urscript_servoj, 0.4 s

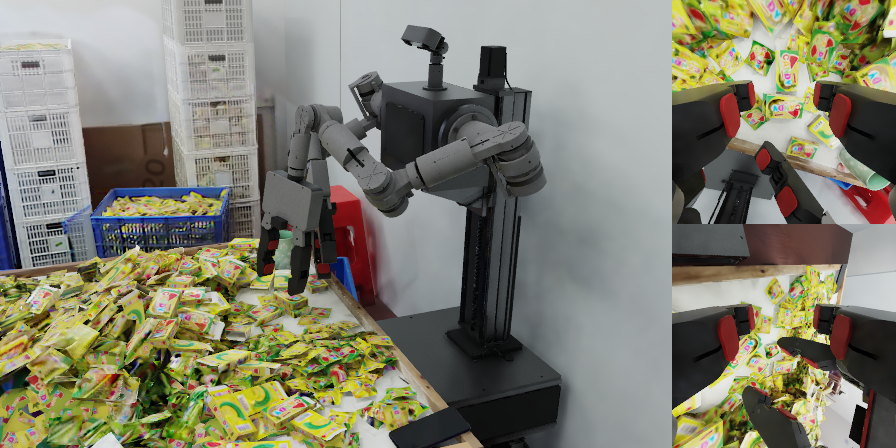R joints 152 -81 -131 -112 -110 -95 91, 343 69 139, 12 68 -72, 13 71 69, 106. L joints -151 -116 154 -67 -39 106 -100, 465 38 105, 16 -4 -99, 37 -92 10, 106. Camera 903 1675 883, -32 -88 -34, -94 34 0
servoj([2.6455, -1.4216, -2.2874, -1.9560, -1.9192, -1.6563, 1.5954]) # right
rq_move(0) # right
servoj([-2.6282, -2.0175, 2.6876, -1.1676, -0.6724, 1.8545, -1.7465]) # left
rq_move(0) # left

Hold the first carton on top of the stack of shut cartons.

servoj([-2.6302, -2.0153, 2.7098, -1.1226, -0.6764, 1.8185, -1.7341]) # left
rq_move(77) # left
